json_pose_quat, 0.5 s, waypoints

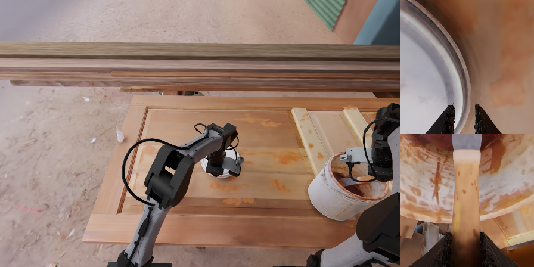R 247 -479 238, -8 -47 -88, 89 -44 15, 25. L 366 15 34, 0 -3 -100, -98 22 0, 19. Camera -85 70 809, 65 1 -76, 2 -100 0
{"right": {"position": [0.247, -0.479, 0.238], "rotation": [0.187, 0.832, 0.496, -0.161], "gripper": 0.025}, "left": {"position": [0.366, 0.015, 0.034], "rotation": [0.010, 0.626, -0.780, 0.011], "gripper": 0.019}}

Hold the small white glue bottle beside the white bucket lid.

{"right": {"position": [0.260, -0.492, 0.205], "rotation": [0.166, 0.783, 0.545, -0.249], "gripper": 0.000}, "left": {"position": [0.421, 0.155, 0.102], "rotation": [0.073, 0.812, -0.511, 0.273], "gripper": 0.028}}
